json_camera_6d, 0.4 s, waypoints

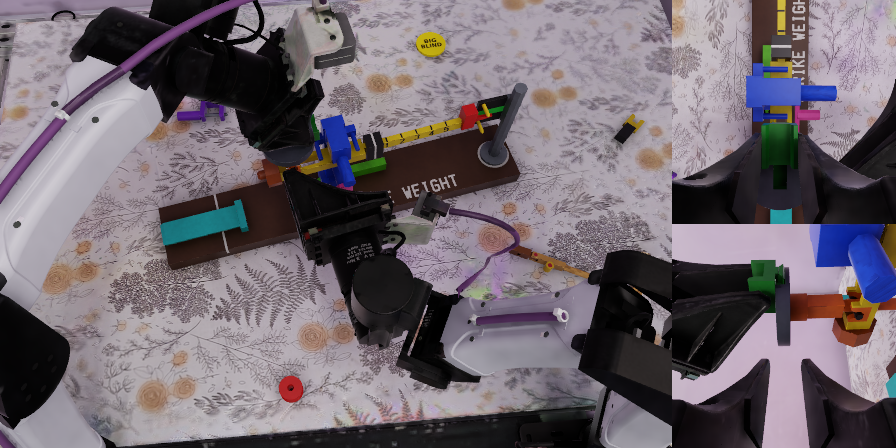R -42 -46 706, -30 -87 39, 1 41 91, 25. L -36 -114 706, 71 9 70, 28 88 -40, 24. Camera 813, -1 -42 -91
{"right": {"position": [-0.042, -0.046, 0.706], "rotation": [0.953, -0.281, 0.111, 0.015, 0.410, 0.912], "gripper": 0.025}, "left": {"position": [-0.036, -0.114, 0.706], "rotation": [0.646, -0.474, -0.599, 0.276, 0.876, -0.396], "gripper": 0.024}}

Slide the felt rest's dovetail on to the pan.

{"right": {"position": [-0.043, -0.045, 0.707], "rotation": [0.952, -0.285, 0.114, 0.013, 0.410, 0.912], "gripper": 0.026}, "left": {"position": [-0.050, -0.110, 0.703], "rotation": [0.655, -0.475, -0.588, 0.275, 0.875, -0.400], "gripper": 0.000}}
